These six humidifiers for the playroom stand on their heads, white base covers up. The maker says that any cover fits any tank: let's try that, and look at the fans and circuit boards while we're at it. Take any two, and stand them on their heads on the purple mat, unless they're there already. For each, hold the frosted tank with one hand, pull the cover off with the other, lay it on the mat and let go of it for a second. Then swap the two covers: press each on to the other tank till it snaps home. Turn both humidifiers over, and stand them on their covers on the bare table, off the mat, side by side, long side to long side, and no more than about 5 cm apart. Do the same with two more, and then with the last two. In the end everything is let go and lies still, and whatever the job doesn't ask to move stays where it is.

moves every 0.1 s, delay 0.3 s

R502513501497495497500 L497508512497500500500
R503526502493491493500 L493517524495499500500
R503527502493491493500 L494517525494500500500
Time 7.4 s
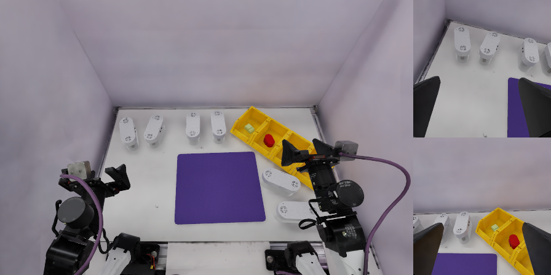C556 R568636341488484598598516514094 L424652326486510598597484516095

R498527499492487492500 L501518534494505500500
R493525498493484492500 L506514537496508501500
R495529498493484491500 L500515541497506501500
R496524499494487493500 L499509532498504501500
R494526500493486492500 L497508533499504501500
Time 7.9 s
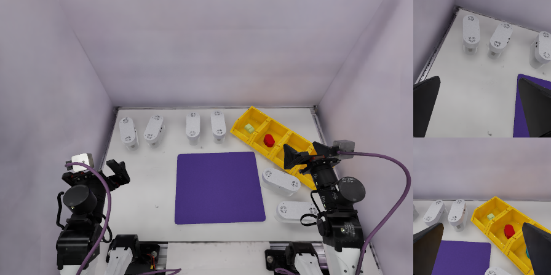C556 R571644342482493598598512519094 L420660333481521596596484523095

R495526500493485492500 L496507534499503502500
R499532502491485491500 L493511539498503502500
R499528502492488493500 L495508532499502502500
R497529501492487493500 L494510533499502502500
R497530500492487492500 L493508533499502502500
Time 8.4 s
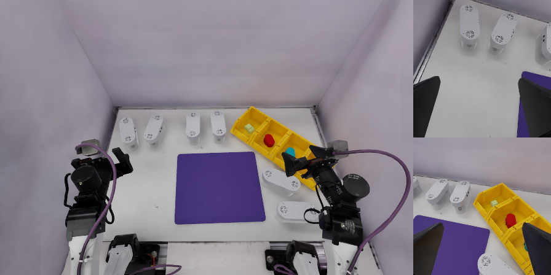C556 R572653342469502595595505531094 L418669345482530594596486523095

R501533499492486491500 L491509538499502502500
R501528500493489493500 L493504531
R501529500493488493500 L493505534500502502500
R500529499493487492500 L492502535501501502500
R501532498492486491500 L490501540501501502500
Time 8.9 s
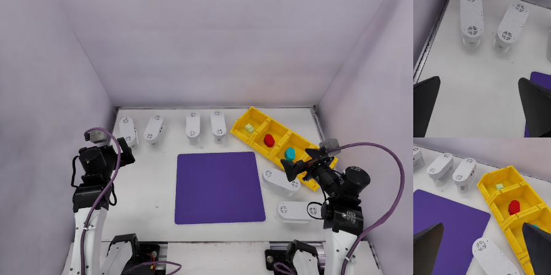C556 R573663343458515589590501543094 L415679357482541589596488524095

R501525498493489493500 L491495534502501502500
R501523497494488492500 L490492536503501503500
R501519497495488491500 L490489538504501503500
R502520498495486490500 L488493545503501503500
R501511498498489492500 L490493536503501502500
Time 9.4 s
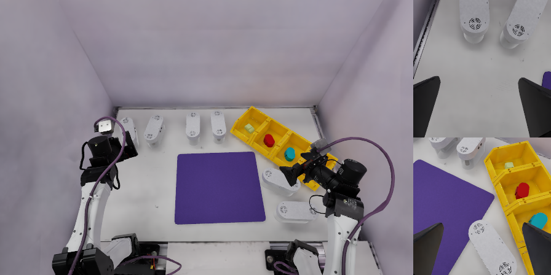C556 R574677344448529581584500554094 L413691367483553583596491526095

R501513498497488493500 L489496536502500502500
R502516497496488493500 L488495538502500502500
R502517498496486492500 L486496546501500503500
R501511498497488494500 L488496537502500503500
R501513497497488494500 L488499535501500503500
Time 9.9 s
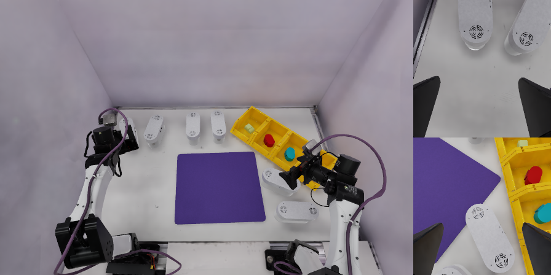C556 R575688345442542570577499564094 L410698378483558579596492527095

R502514497496488493500 L487498536500500503500
R503518499495486492500 L485500545500500503500
R502514499496489493500 L486499535
R502517498495489493500 L486506531497499502500
R502516497496489492500 L486506530496499502500
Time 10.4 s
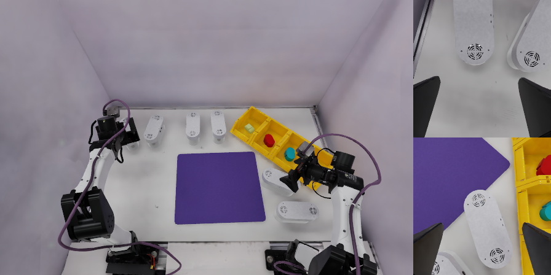C556 R576696344437552558567498574094 L407704391483563576596494527095

R501517499495488492500 L485503537497499503500
R501516499495489493500 L486506530497499503500
R500514498495490493500 L487506522496499503500
R500510498496491494500 L488502518497499502500
R500507499496492494500 L488498518498499503500
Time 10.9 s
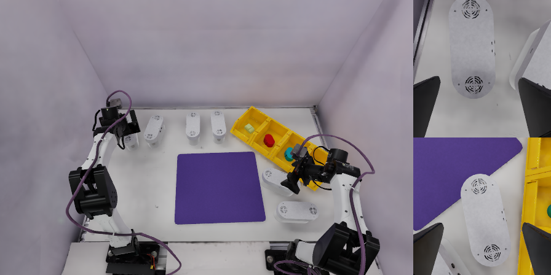C556 R578706345436561546557499582094 L404711404483568572596496527095

R500506499497493496500 L488497515499499503500
R500504499497494497500 L489497512499499503500
R499502498497495497500 L490497510499499502500
R498501499497495498500 L490496510
R498501499498495498500 L490495511500499502500
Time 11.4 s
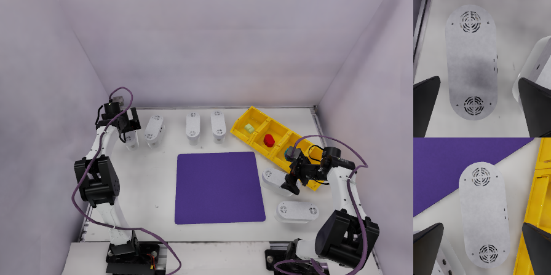C556 R579712345436568537550500587094 L402716410483571568596498527095

R498501499498496498500 L490495511500499502500
R498499499498497499500 L491494509
R498497499498497499500 L491493506
R498496499 L492491504
R498495499 L492490504501499503500
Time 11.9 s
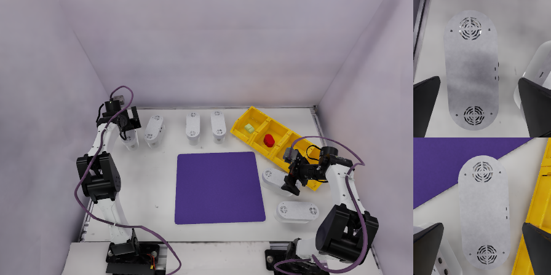C556 R579715344437571533546500589094 L401718413483573566596498528095

R497494499 L492489505501499503500
R497493499 L492490505502499503500
R497494499 L493492504
R498497499 L495496501
R498499498 L497497501
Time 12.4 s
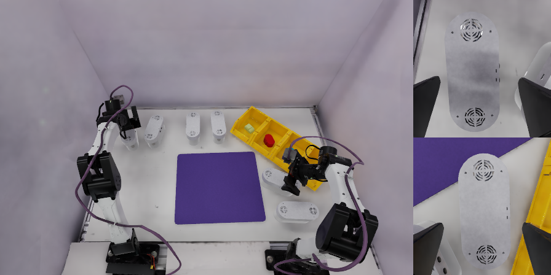C556 R579716344438572531545500590094 L401717413482573565596499528095

L499497502
L501497502
L501497502
L501498501
hold
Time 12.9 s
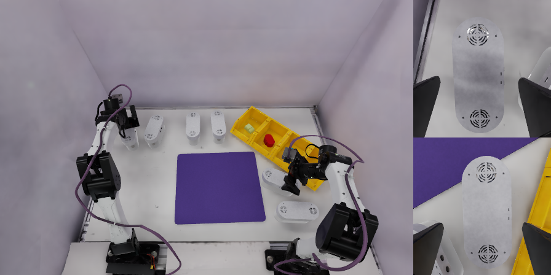C556 R579715344437572529544501590094 L399716413480573566596501529095

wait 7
R500505503
R500510505501499501500
R500515505 L500507499500498500500
R500520505500498501500 L500515498500497499500
R498523503 L499522498500497499500
R496525500 L499528497499497499500
R495524498 L500528496498498499500
